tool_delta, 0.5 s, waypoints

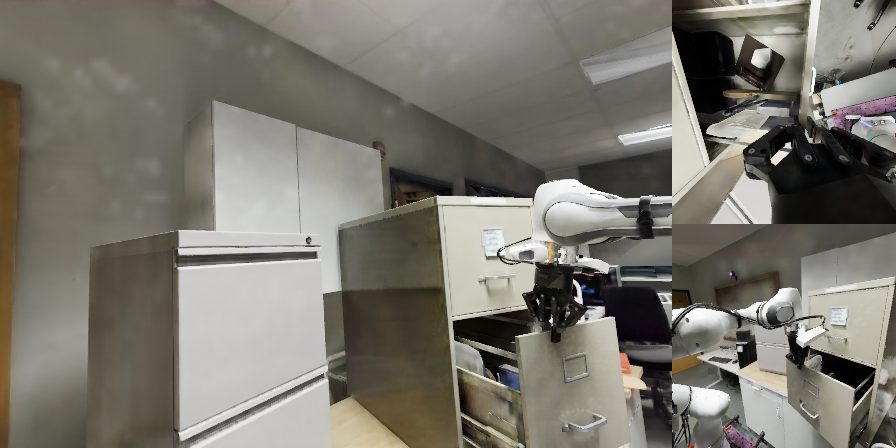R 480 204 766, -5 99 16, 38 17 -91, 14. Camera 620, 1 -10 100, 100 5 0

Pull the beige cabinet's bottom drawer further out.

R496648476497498499486
